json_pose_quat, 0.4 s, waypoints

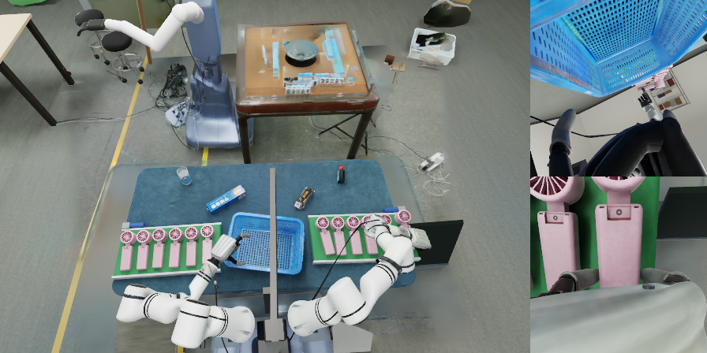R 296 -651 94, 20 -2 -98, -4 -100 1, 44, tips 0 92 126, -13 127 154, -14 79 84, -31 80 76, -48 86 70. L 296 89 170, -7 -89 -45, 87 -28 41, 101, tips 20 64 143, 30 158 144, 27 79 92, 41 82 80, 57 89 63. Camera -125 12 1394, 54 -3 -84, -8 -100 -2
{"right": {"position": [0.296, -0.651, 0.094], "rotation": [0.008, 0.995, -0.020, 0.102], "gripper": 0.044, "thumb": [0.000, 0.092, 0.126], "index": [-0.013, 0.127, 0.154], "middle": [-0.014, 0.079, 0.084], "ring": [-0.031, 0.080, 0.076], "little": [-0.048, 0.086, 0.070]}, "left": {"position": [0.296, 0.089, 0.170], "rotation": [0.437, 0.745, 0.413, -0.290], "gripper": 0.101, "thumb": [0.020, 0.064, 0.143], "index": [0.030, 0.158, 0.144], "middle": [0.027, 0.079, 0.092], "ring": [0.041, 0.082, 0.080], "little": [0.057, 0.089, 0.063]}}

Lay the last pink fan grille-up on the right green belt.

{"right": {"position": [0.294, -0.650, 0.055], "rotation": [0.004, 0.996, -0.029, 0.080], "gripper": 0.000}, "left": {"gripper": 0.106, "index": [0.030, 0.157, 0.144], "ring": [0.041, 0.082, 0.081]}}
